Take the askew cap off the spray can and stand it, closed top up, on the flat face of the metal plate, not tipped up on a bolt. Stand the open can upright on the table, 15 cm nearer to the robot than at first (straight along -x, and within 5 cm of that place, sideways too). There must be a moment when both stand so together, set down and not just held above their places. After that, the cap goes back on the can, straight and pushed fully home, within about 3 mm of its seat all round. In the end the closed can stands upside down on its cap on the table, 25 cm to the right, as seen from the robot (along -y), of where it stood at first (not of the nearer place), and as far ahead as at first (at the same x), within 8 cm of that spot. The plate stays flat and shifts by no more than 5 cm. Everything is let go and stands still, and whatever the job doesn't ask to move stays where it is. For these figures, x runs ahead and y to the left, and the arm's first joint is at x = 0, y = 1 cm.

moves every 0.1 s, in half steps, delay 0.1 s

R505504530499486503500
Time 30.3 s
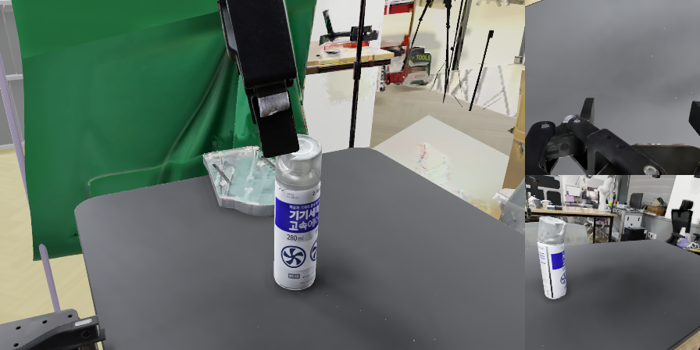C526 R505534325520597488492514599088e389444276

R509510558499470506500
R511510564499468506500
R517514582500462507500
R522516593501458509500
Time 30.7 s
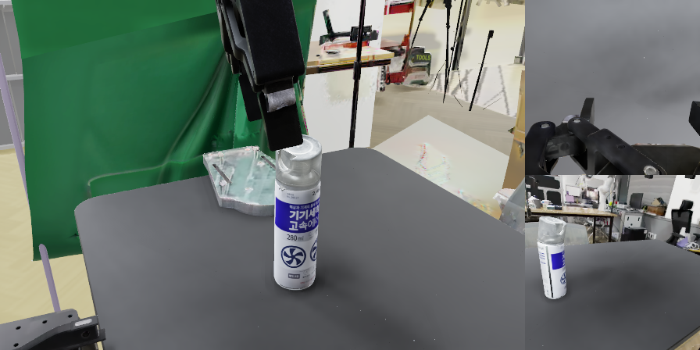C526 R505535331519598489479515597088e394442276

R522512581501462509500
R522514588499460510500
R523514595500456512500
R520512582501462509500
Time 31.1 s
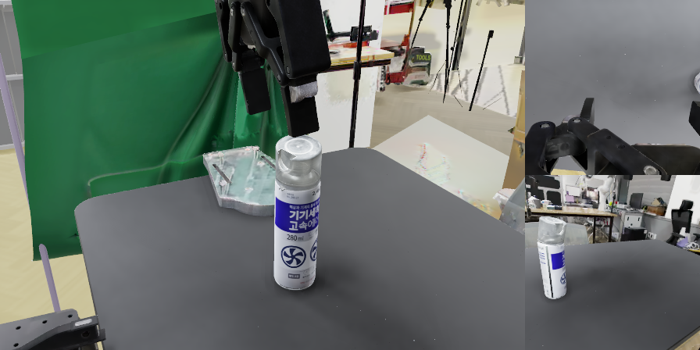C526 R507537342517598492460514591088e403438278

R522514588501460509500
R523516595501456509500
R520512582501462509500
R520514590501460509500
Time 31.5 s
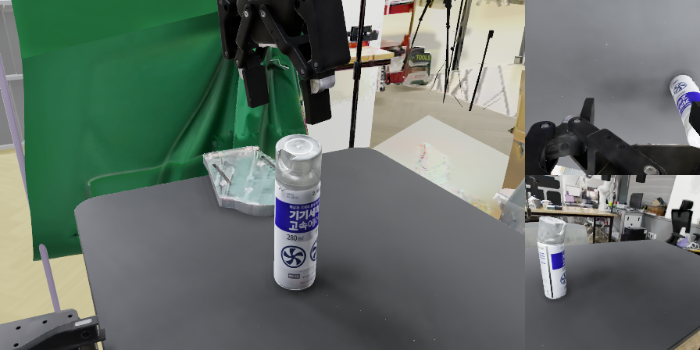C526 R509538353514599495443512581088e413435282

R523516595501456509500
R521512584503462508500
R522514588501460509500
R523514595501456509500
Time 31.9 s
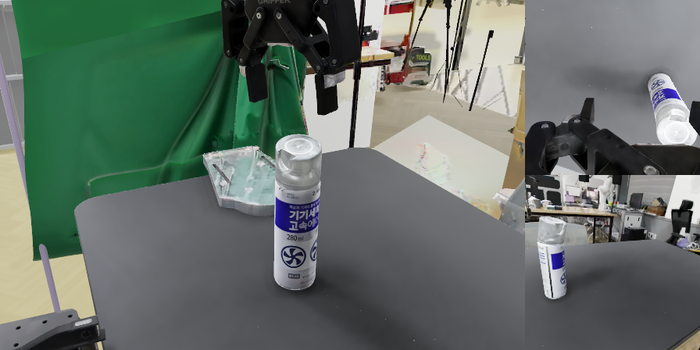C526 R510540364511599497429510569088e423433287

R521512584502464506500
R522514588500460507500
R523516595501456509500
R522512581500462507500
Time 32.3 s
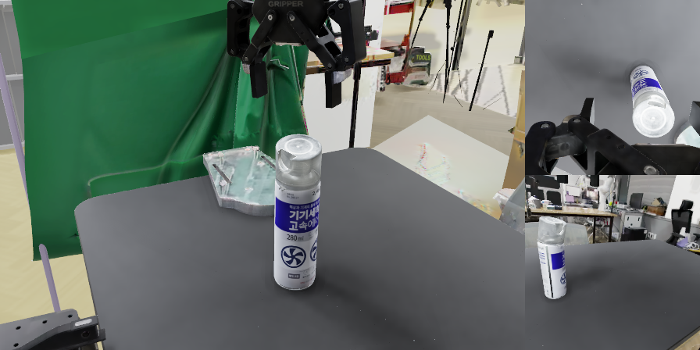C526 R512542375507600499416507554088e432433293

R523512583500462507500
R522512578500462507500
R520510575497462507500
R516506554496472505500
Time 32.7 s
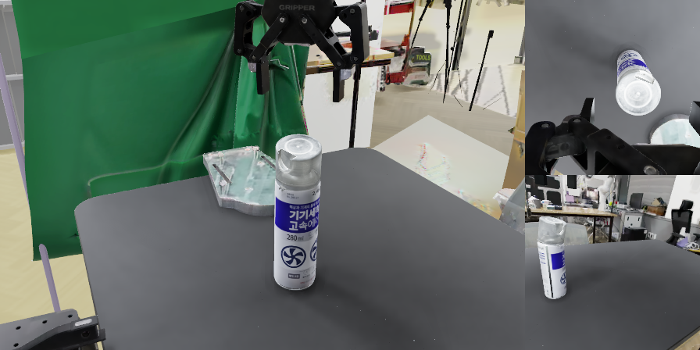C526 R514544386504600501408503539088e441434299

R514504548498476504500
R514502541498478504500
R512500537498478504500
R510500534497480502500
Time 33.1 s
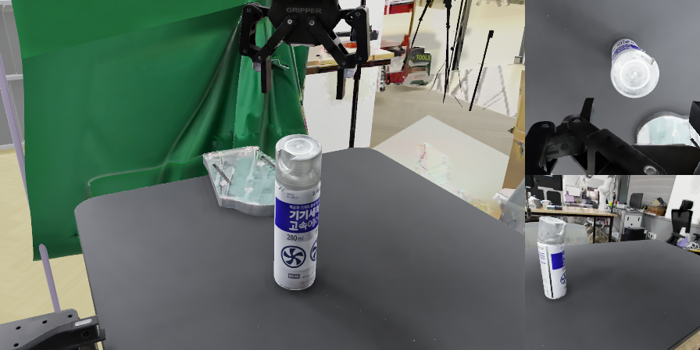C526 R515546392502600501404501529088e446436303

R511500531497482502500
R509500528498484501500
R509500525498486501500
R509500525498486501500
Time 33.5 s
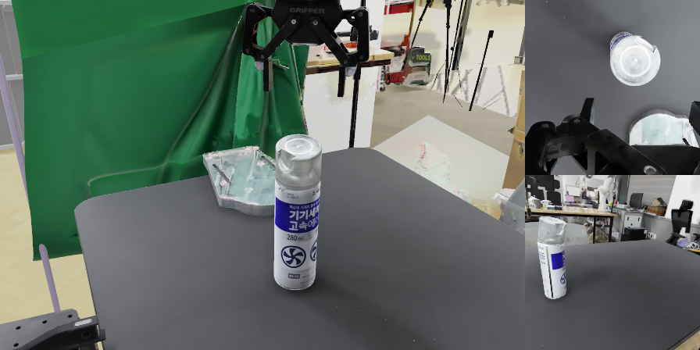C526 R516546396500600501403500523088e449437305

R509498521498486501500
R508498516498490501500
R507496510497492499500
R506496506497494499500
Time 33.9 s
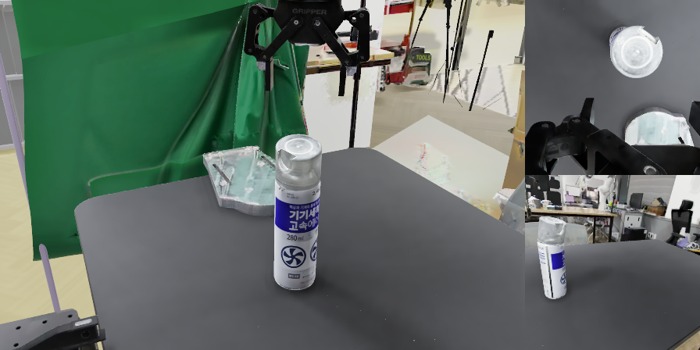C526 R516547398500600501402499520088e451438306

R505496504
R505494504
R503496505
R502498503
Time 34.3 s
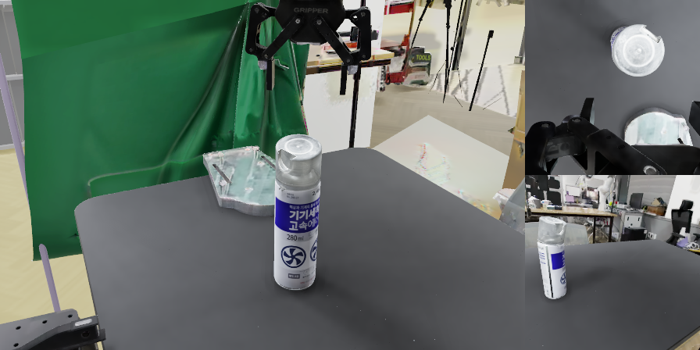C526 R517546398500600500402500518088e452438307

hold
hold
hold
hold
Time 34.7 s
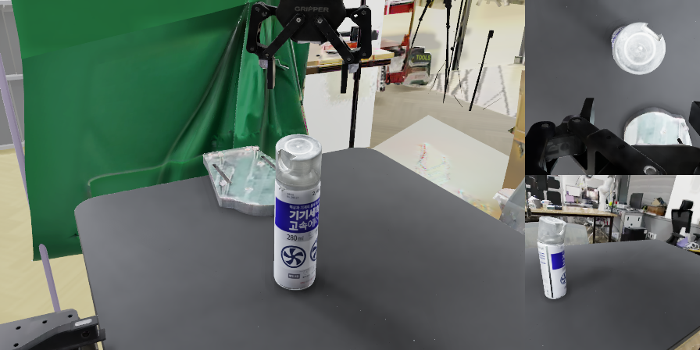C526 R517546399500600500401500517088e452438307

hold
R495518477512500500500
R489538457522500497500
R487538454525502498500
R485546440527504497500
R484544439527504494500
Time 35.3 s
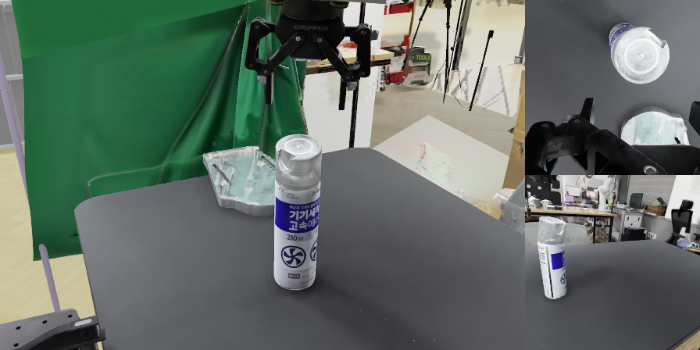C526 R516553396499600509401497516088e450438305

R484544442526504493500
R487542454517504494500
R491536468511504495500
R497528481508504495500
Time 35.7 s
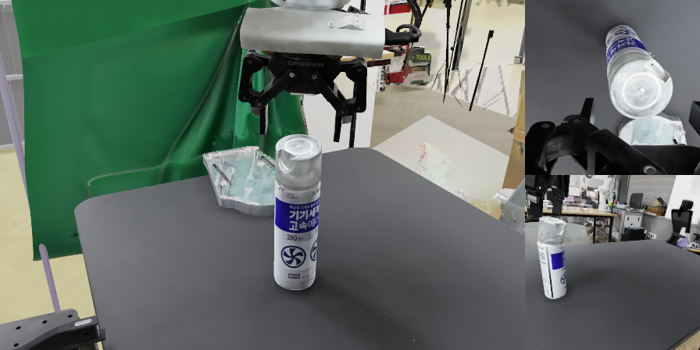C526 R514560391499599517401497515088e448436303

R501524490507504496500
R503522493507504496500
R502524496506504498500
R502524499506504498500
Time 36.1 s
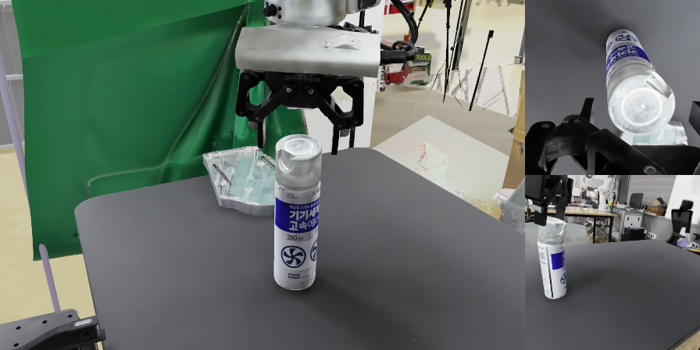C526 R514563390500598518401498516088e449437303

R502524499506504498500
R503522501506504498500
R502516499506504498500
R502510499506504498500
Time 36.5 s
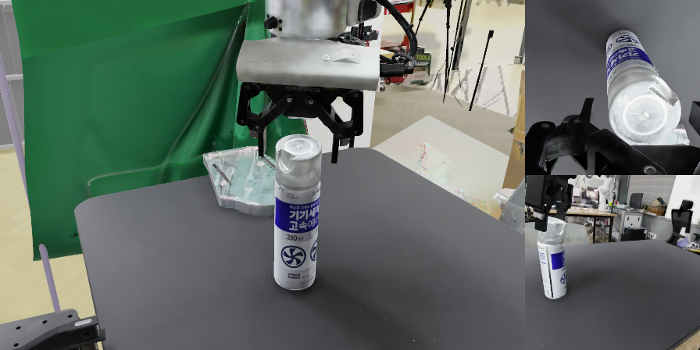C526 R514566390500598518401497516088e450437304

R501506497505504497500
R501504497505504497500
R501504497505504497500
R501504497505504497500
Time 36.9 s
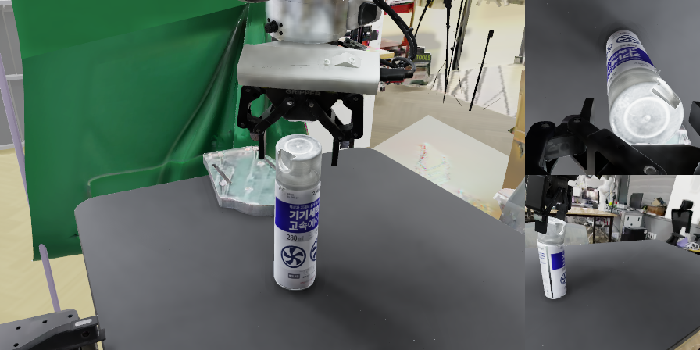C526 R514566390501598519401498516088e451437304

R498502497
R498500497
R498498497
R499496496
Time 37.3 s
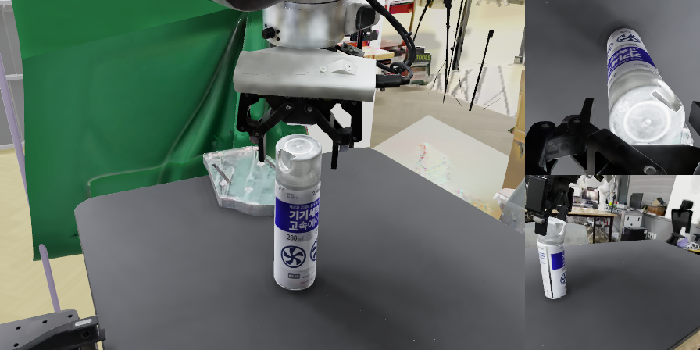C526 R514567390502598520402498517088e450437304

R501494497
R501494497
R501494497
R499496496
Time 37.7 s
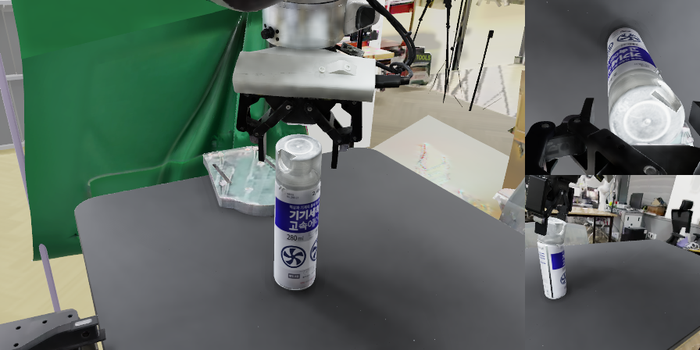C526 R514567390502598521402498518088e450437304

hold
hold
hold
hold
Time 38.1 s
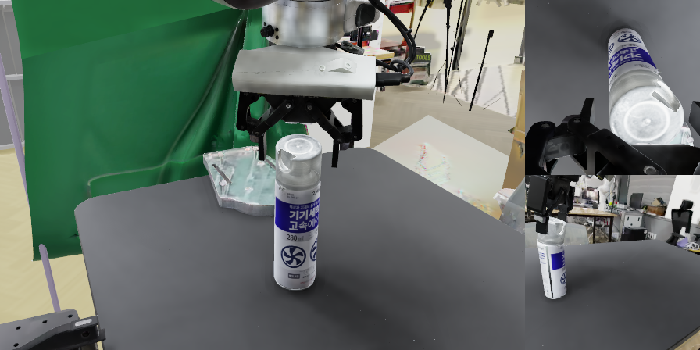C526 R514566390502598521402499517088e450437304

hold
R498502501501500502460
R498502501501500502460
R500502500500500500460
R500500500498500501460
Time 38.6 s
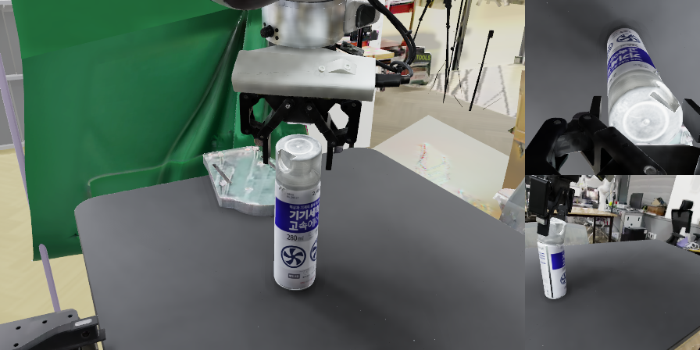C526 R514567390502598521402498518066e450437304

R500500500498500501460
R500500500498500501460
R500500500498500501460
R500500500498500501460
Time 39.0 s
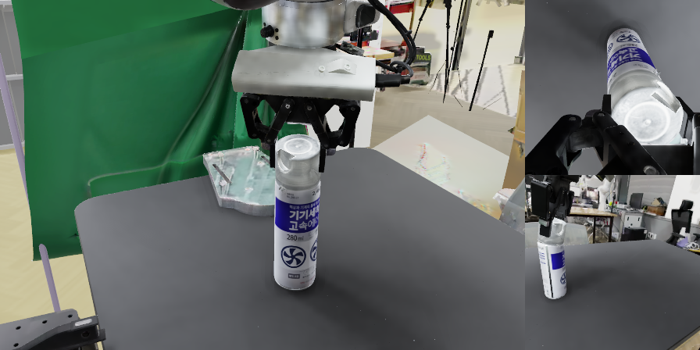C526 R514567390502598521402498518058e450437304

hold
hold
hold
hold
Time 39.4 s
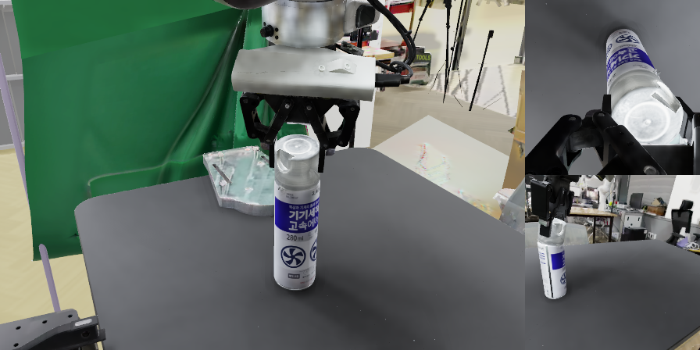C526 R514567390501598521402498517058e450437304

hold
hold
hold
hold
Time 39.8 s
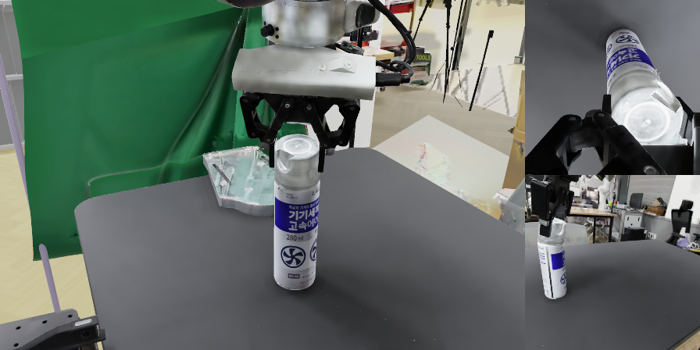C526 R514566390501598520401498517058e449437303

R502458492
R501414483
R497404509493500500490
R488410541487500499490
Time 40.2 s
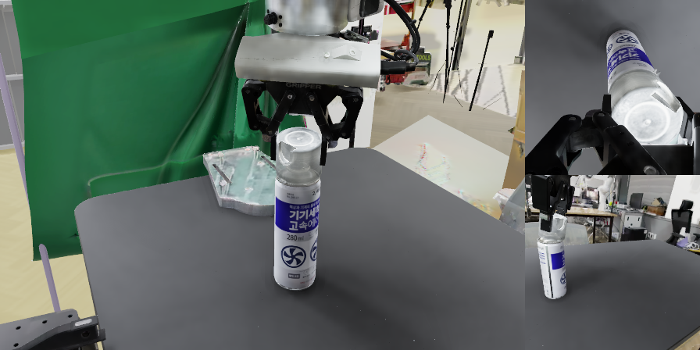C526 R515560389500598519401497517058e447436302

R485438555484502498490
R482474576484502501490
R484502589482502502490
R487520601482502505490
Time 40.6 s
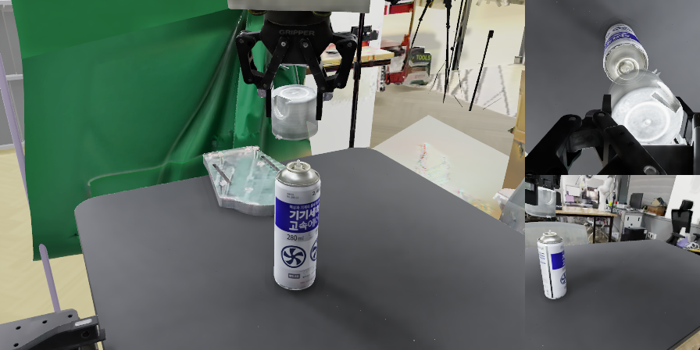C526 R512550396502600509401501517058e447437304

R488536610484502505490
R489548612489502505490
R490554609492502505490
R488562606494502506490
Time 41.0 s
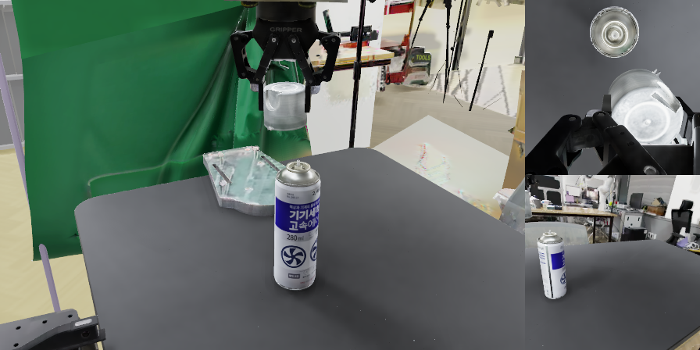C526 R510555409502600501401501517058e455442312

R487564601
R486568600
R485568598
R484568596
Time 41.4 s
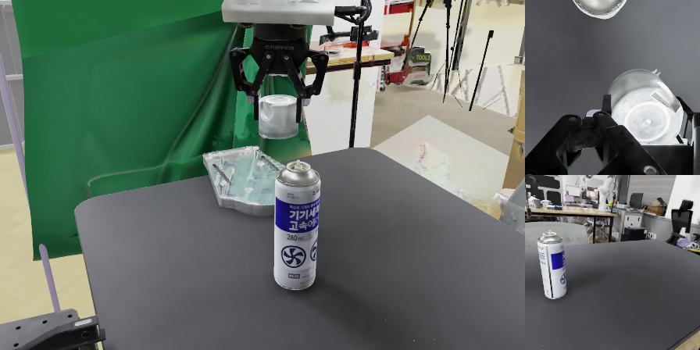C526 R508563422500600500401500517058e463449322

R486568595
R486570595
R487570594
R487568590
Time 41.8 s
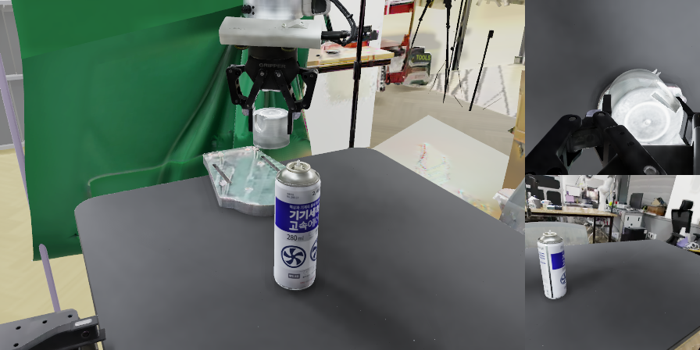C526 R506572433499600500401499517058e467458330

R489554571
R491546563
R493538555
R492534550
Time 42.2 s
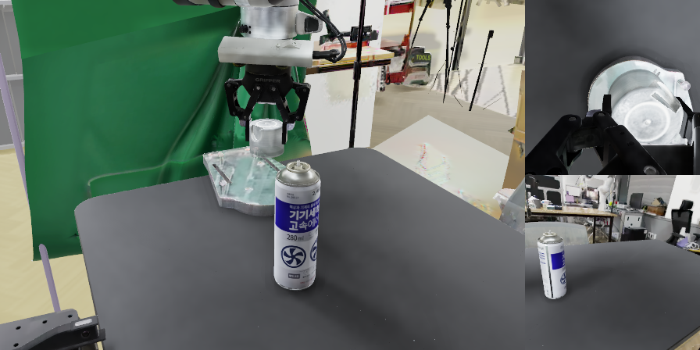C526 R505579442499600500402499517058e469466337

R492532546
R490530540
R491526534
R492524532
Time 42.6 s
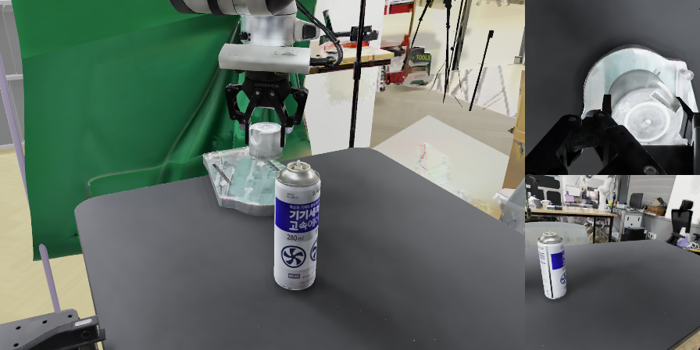C526 R504582446499600500402499517058e470470341

R492522529
R491522527
R491522527
R491518523
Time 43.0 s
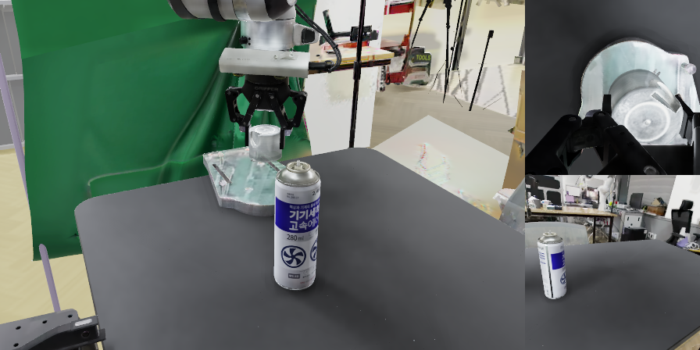C526 R504584448498600500402498518058e470473343

R490514518
R492510513
R492510510
R492508510
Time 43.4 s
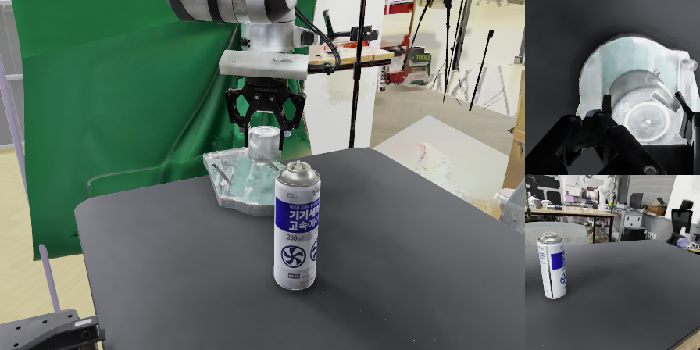C526 R504585449498600500402498518058e470475344

R492510510
R491508508
R493506507
R498504504
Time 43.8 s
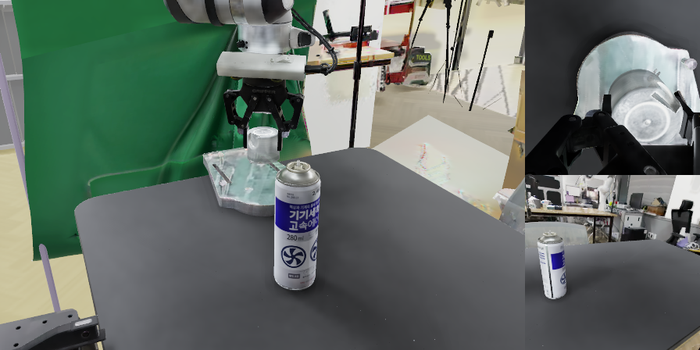C526 R503586451499600500402499517058e469475345

hold
hold
hold
hold
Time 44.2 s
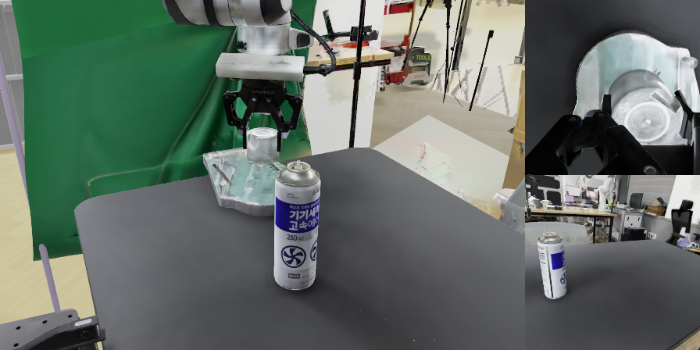C526 R503586451500600500402500518058e469476345

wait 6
R500524500
R504546502
R504546502
R509552506
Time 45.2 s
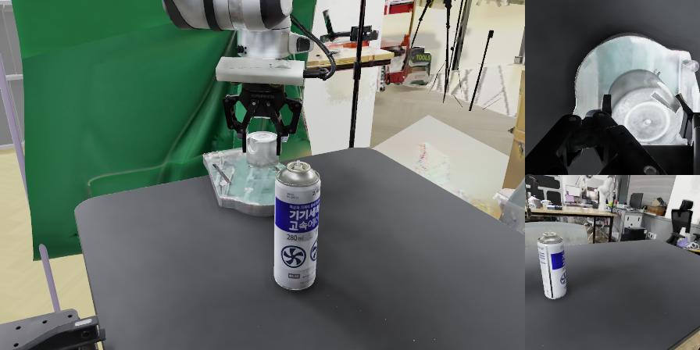C526 R503590450499600498402499518058e470477346

R509550511
R510546512
R510538512504498495490
R511532514504498495490
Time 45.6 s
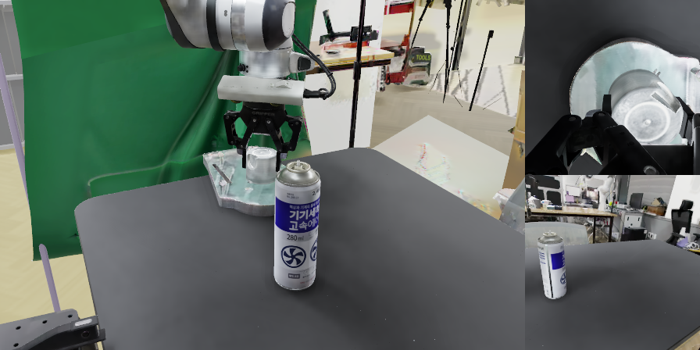C526 R503597449497600498402498519058e471481347

R511526514504498495490
R510524515504498495490
R509518513503498493490
R509518513503496493490
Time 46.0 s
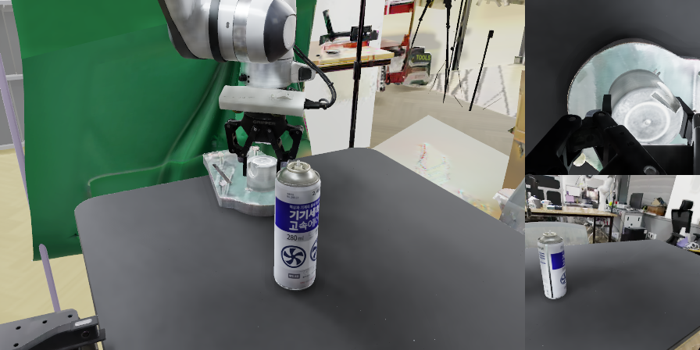C526 R503600450497600498402497519058e471483348

R509518513503496493490
R510518512506498494490
R510518512506498494490
R509514511504498495490
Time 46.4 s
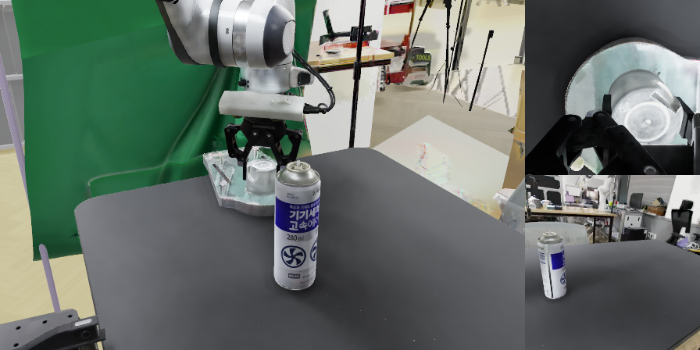C526 R503602450497600499402498518058e471484348

R508510509503498493490
R508508509503498493490
R508508509503498493490
R508508509504498495490
R508508509504498495490
R506508506
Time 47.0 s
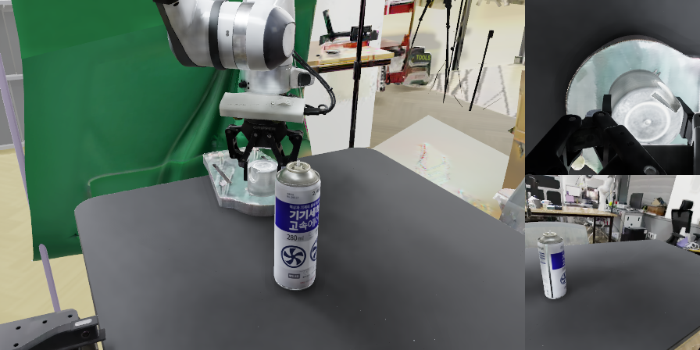C526 R503602451498600500402499518058e471485348

R504508502
R503508501
R502508499
R502508499
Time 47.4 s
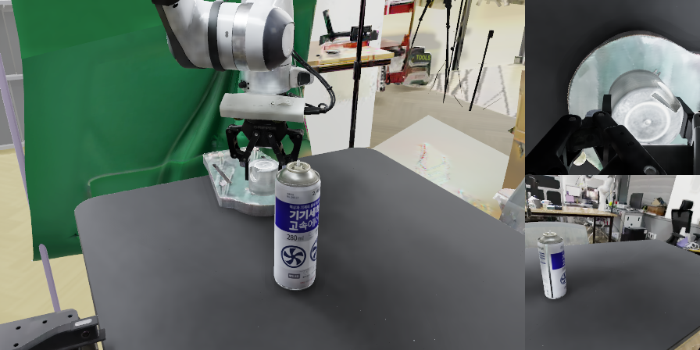C526 R504602451500600500402500517058e471485349

R501508497
R501508497
R501508497
R501508497
R501508497
R501508497
R502504499500500500530
R500500500500500500530
R500498500500500500530
R500492500498500501524
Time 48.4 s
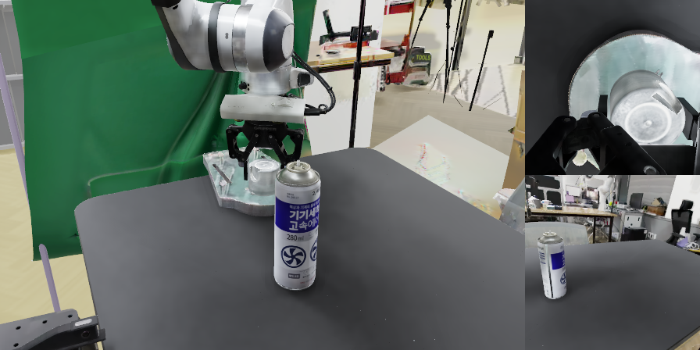C526 R504603451500600500401500517073e471485349

R498442501498500501514
R498396501500500500505
R500360481
R496338457
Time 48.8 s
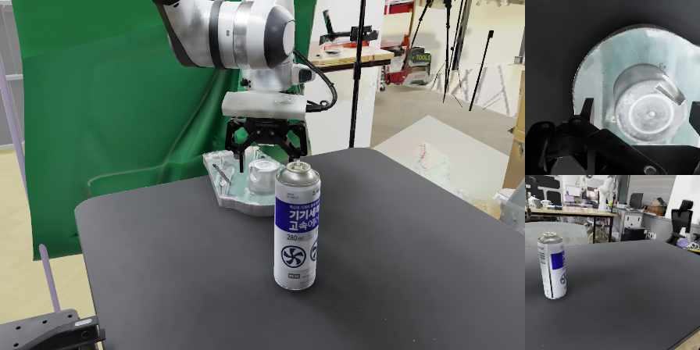C526 R506597453502600502402501517088e471482347

R496344417494500506500
R489388417493500507500
R488404393494500509500
R485412378494498509500
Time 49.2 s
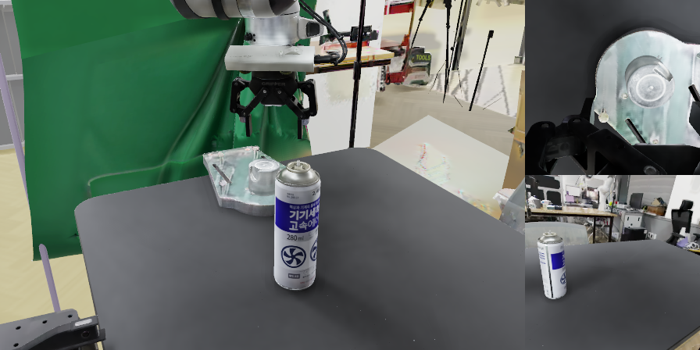C526 R509579447504600502402503519088e469470340

R486404364497496509500
R491394353497496507500
R484416384499494506500
R482418381499494506500
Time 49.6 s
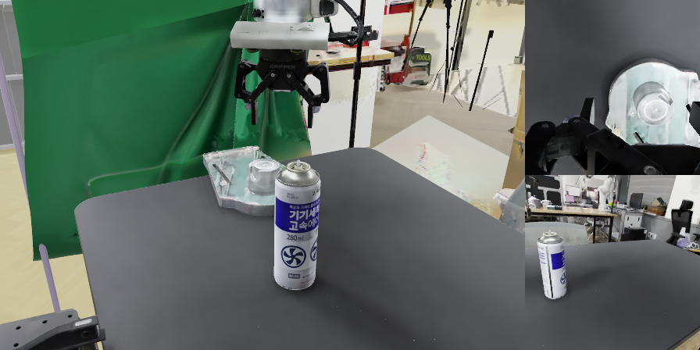C526 R512568432502600500402502520088e467458331

R479432387499494506500
R481436386499494506500
R484440387501494504500
R485448386501494504500
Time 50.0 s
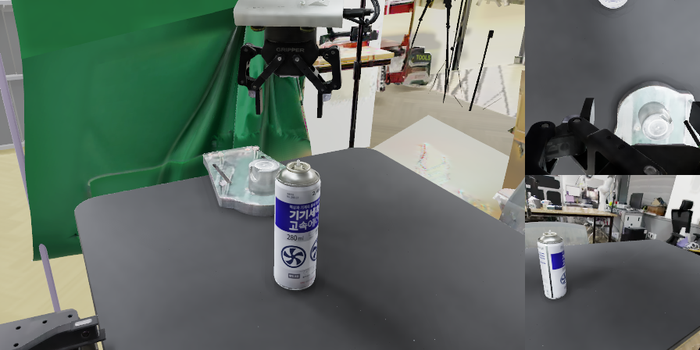C526 R514561419502600499402502519088e463449321

R484456384501496504500
R485464388502496503500
R481472415502496503500
R480478425502494503500
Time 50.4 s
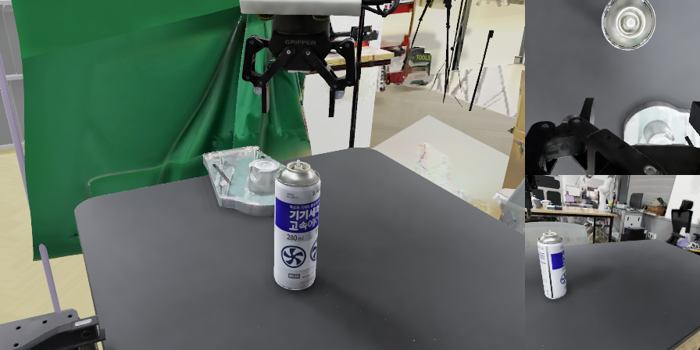C526 R516557406501600499402502520088e458443313

R479482435502494503500
R480484439502494503500
R483484444502496503500
R482484450502496503500
